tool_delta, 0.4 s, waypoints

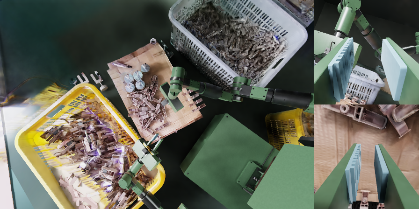R 74 903 135, -2 100 -5, -54 3 84, 15. L 8 775 -65, 53 -44 72, 64 -35 -68, 28. Camera 1309, 0 99 13, 100 0 0

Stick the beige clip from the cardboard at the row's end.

R541488524495499535501 L500500500500500500499
